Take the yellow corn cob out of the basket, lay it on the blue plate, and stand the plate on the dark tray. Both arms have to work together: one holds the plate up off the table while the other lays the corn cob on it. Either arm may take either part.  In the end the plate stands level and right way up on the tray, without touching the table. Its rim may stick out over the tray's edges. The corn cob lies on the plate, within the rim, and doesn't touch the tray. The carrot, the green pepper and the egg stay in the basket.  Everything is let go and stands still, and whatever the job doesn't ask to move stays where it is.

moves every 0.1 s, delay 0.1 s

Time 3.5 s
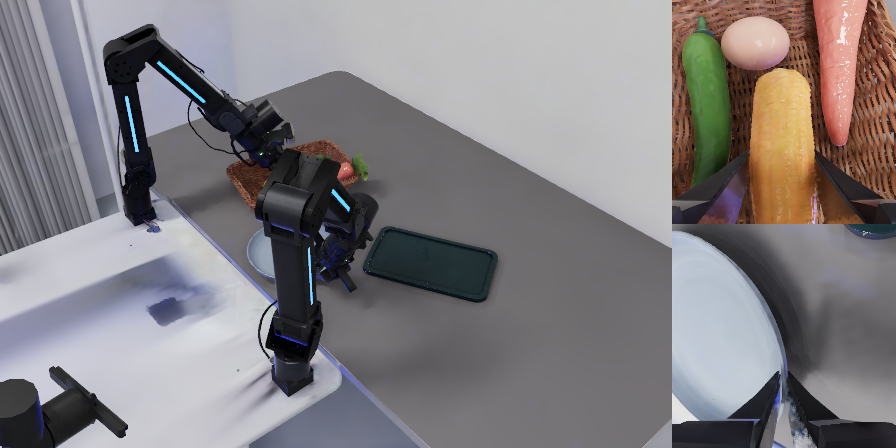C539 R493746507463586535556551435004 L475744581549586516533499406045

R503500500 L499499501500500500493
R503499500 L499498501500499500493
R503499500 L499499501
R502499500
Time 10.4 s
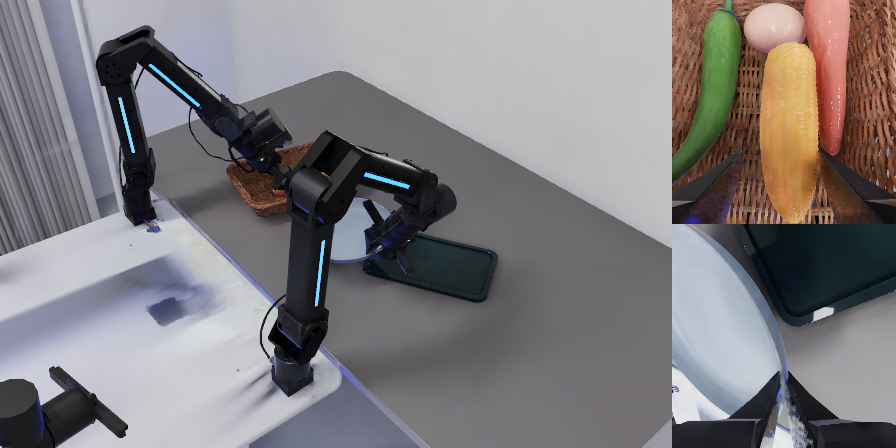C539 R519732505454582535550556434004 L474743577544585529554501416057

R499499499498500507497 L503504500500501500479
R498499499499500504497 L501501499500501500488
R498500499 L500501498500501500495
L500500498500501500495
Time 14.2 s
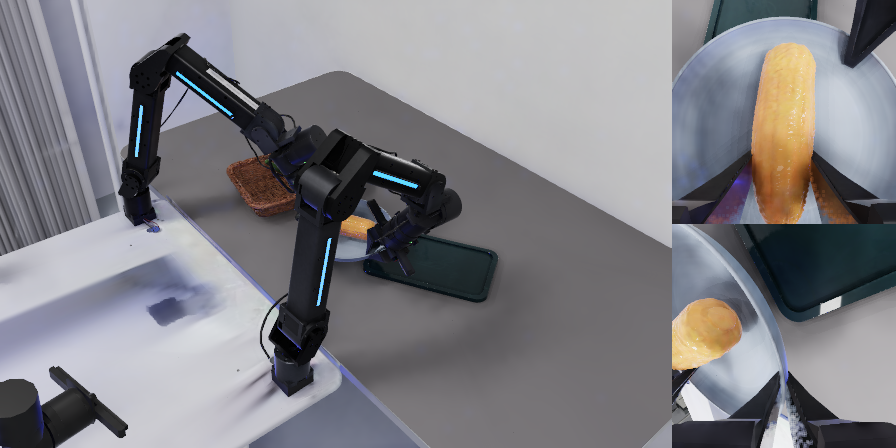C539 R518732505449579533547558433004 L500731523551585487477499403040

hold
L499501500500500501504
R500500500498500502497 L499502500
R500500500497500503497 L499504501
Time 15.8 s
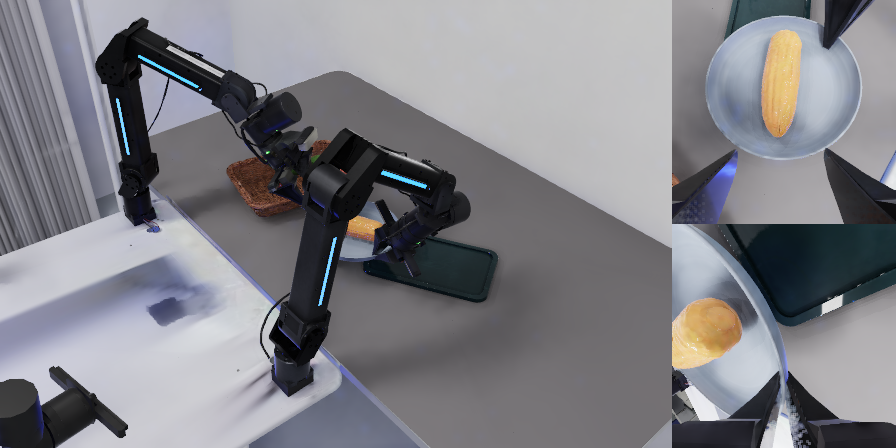C539 R527732504449579535540557429004 L483714529551585487477499403066

R548503492500508499497 L485496503
R553503491500509500497 L494498501
R552506491500509500497 L498500499
R549507491500508500497
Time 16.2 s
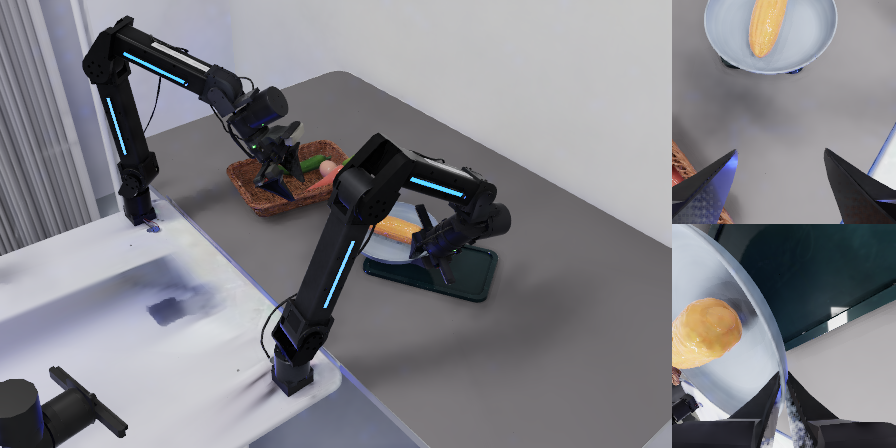C539 R548734501455579541531557424004 L480713529550585487477499403066

R537510493500506500497 L499498499
R528513494500506501497 L499498499
R516517496500503501497
R509520499
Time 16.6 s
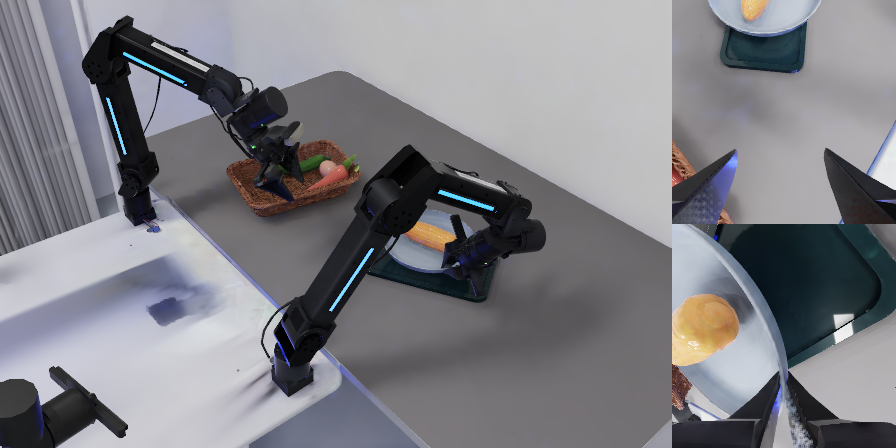C539 R558740499457579544525557422004 L480713529550585487477499403066

R505518500
R503516501
R502509500
R501504501
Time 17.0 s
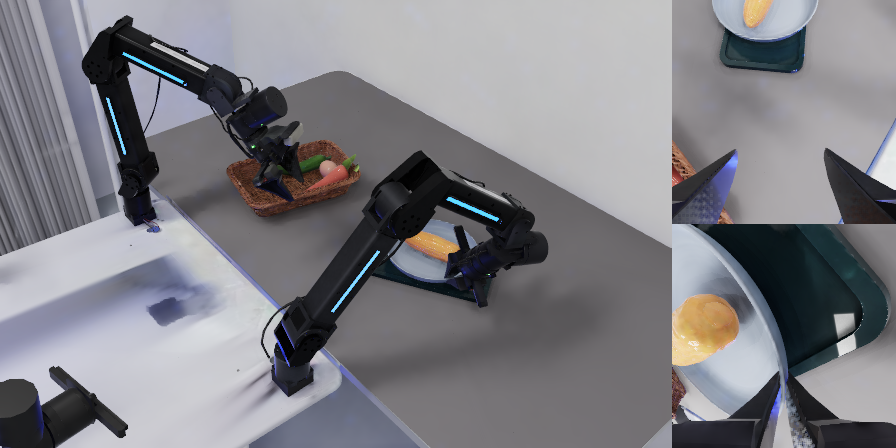C539 R559744499457579544525557422004 L480713529550585487477499403066

hold
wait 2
R500503500
R500504500
R500504500500500500523
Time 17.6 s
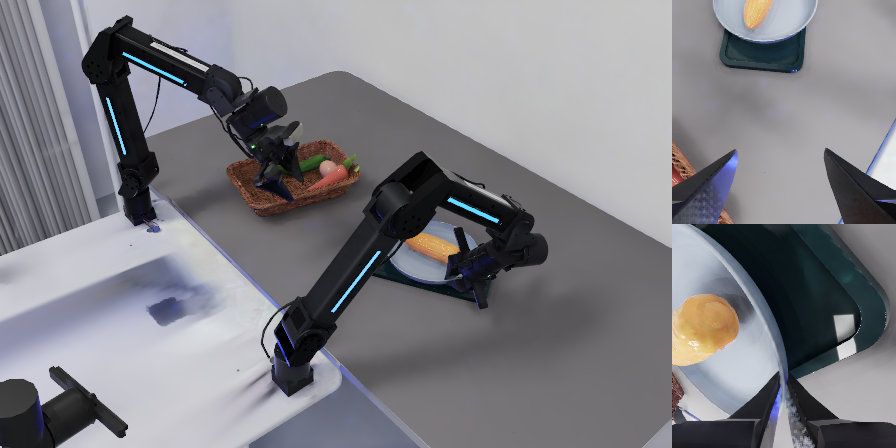C539 R559745499457579544526558422007 L480713529550585487477499403066

R501502500500500500523
R501502499499500500516
R501502498
R505492492
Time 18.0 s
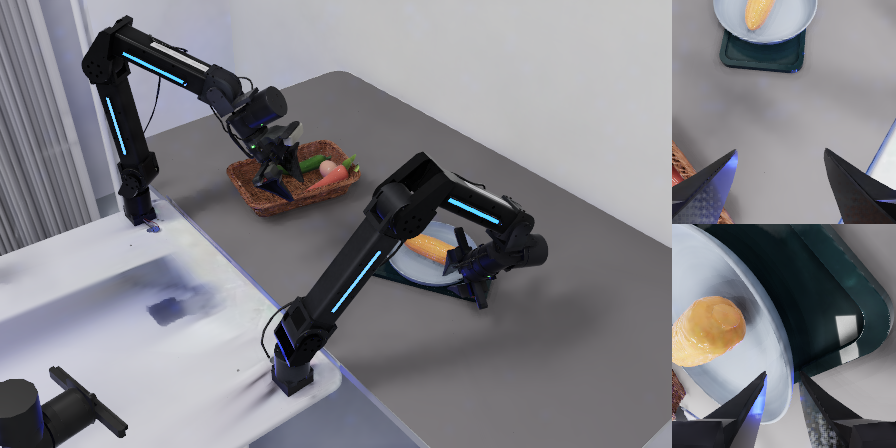C539 R559745500457578545525558423026 L480713529550585487477499403066

R508484487
R513471479
R516463474
R513467477
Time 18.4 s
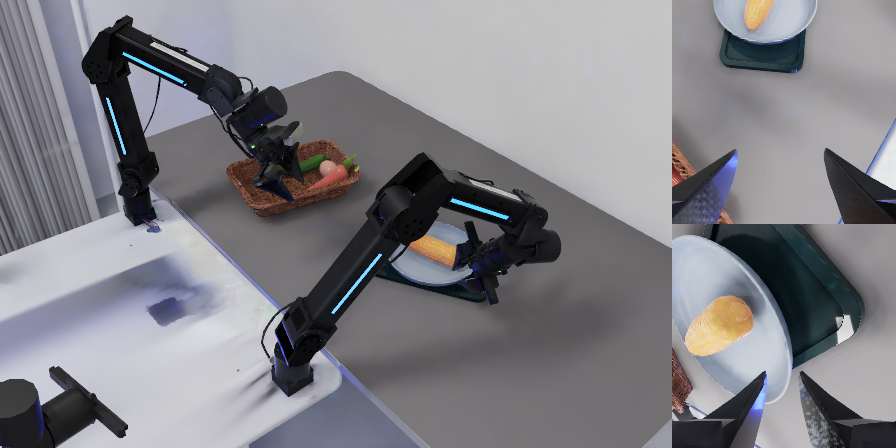C539 R566734494459578546525559423026 L480713529550585487477499403066

R507478481498498502500
R500491488497498502500
R497499494497499501500
R498502496
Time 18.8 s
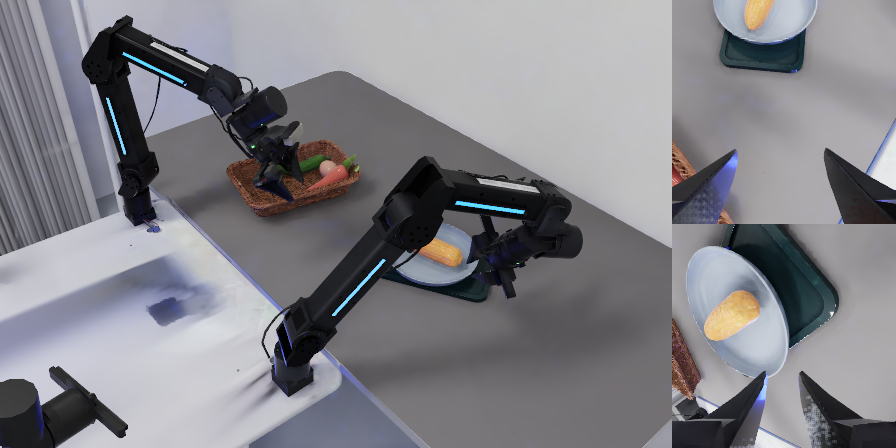C539 R567728490457578546525559423026 L480713529550585487477499403066

R500501497
R500500497
R500500497
hold
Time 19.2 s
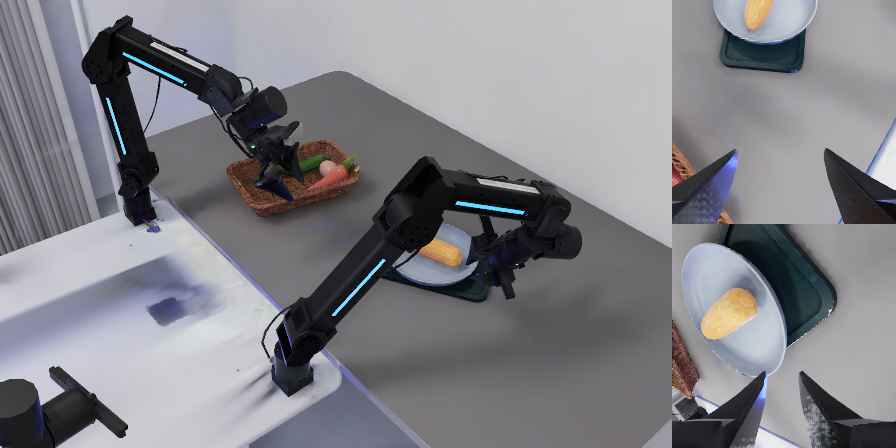C539 R568728490457579545525558422026 L480713529550585487477499403066

hold
hold
hold
hold
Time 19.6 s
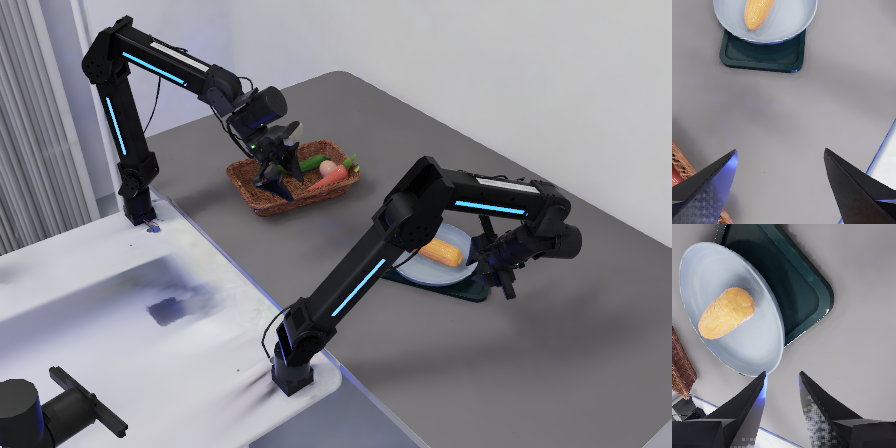C539 R568728489457579544525557422026 L480713529550585487477499403066

hold
hold
hold
hold
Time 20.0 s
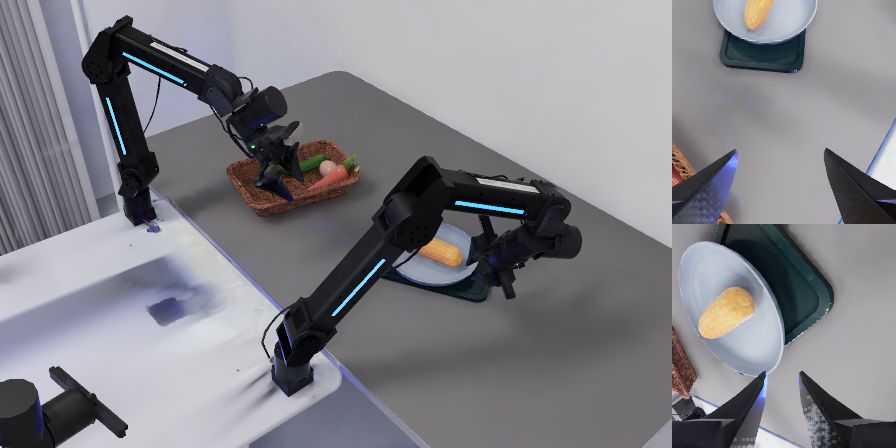C539 R567728489457579544525557422026 L480713529550585487477499403066

hold
hold
hold
hold
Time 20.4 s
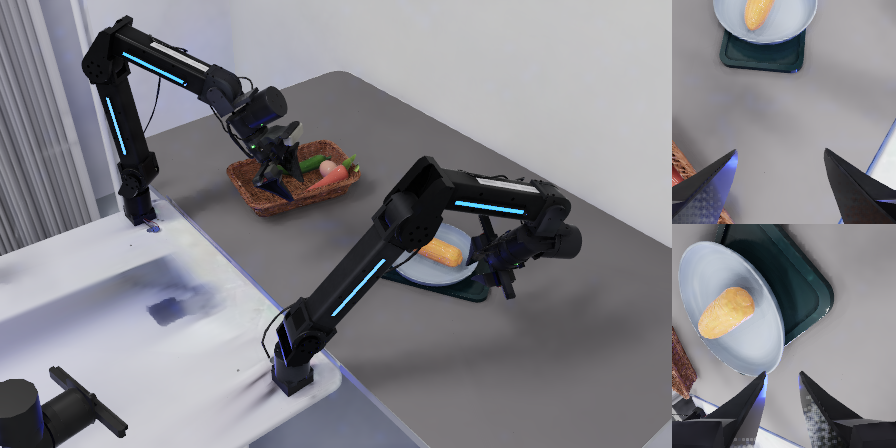C539 R567728489457579544525557422026 L480713529550585487477499403066

hold
hold
hold
hold
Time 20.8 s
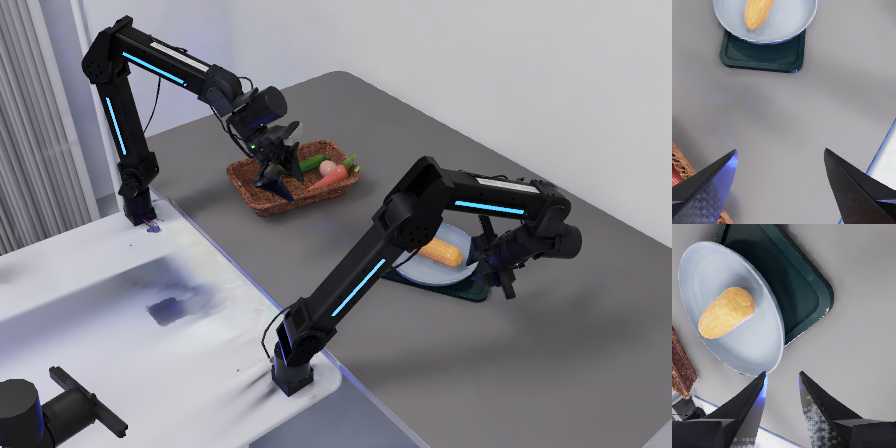C539 R567728489457579544525557422026 L480713529550585487477499403066

done
